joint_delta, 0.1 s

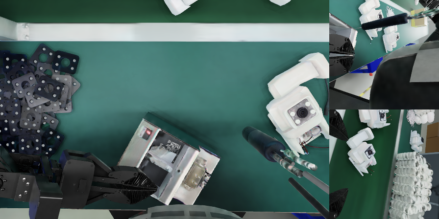R joints 19 -7 -28 -153 19 71 60, 374 -339 230, 78 21 -59, 26 -97 -1, 92. L joints 56 71 6 -143 16 -4 -47, 85 59 207, -23 -88 -41, -97 25 0, 0. Camera 276 19 809, -9 3 -100, 0 -100 -3

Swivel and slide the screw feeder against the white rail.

L589466564498475475498500
